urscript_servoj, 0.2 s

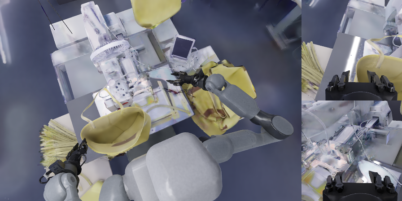R joints 48 -12 -90 118 81 -30 -18, 465 -276 574, 60 55 -58, 55 -81 -19, 62. L joints 22 79 9 -144 -149 32 9, 272 331 719, 60 -7 -80, 17 -96 21, 46. Camera 120 9 1594, 24 -10 -97, -39 -92 0
servoj([0.8342, -0.2050, -1.5622, 2.0602, 1.4166, -0.5261, -0.3200]) # right
rq_move(79) # right
servoj([0.3887, 1.3788, 0.1630, -2.5168, -2.5935, 0.5568, 0.1542]) # left
rq_move(124) # left

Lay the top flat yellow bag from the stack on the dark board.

servoj([0.6356, -0.4230, -1.4254, 2.0475, 1.2980, -0.5661, -0.2475]) # right
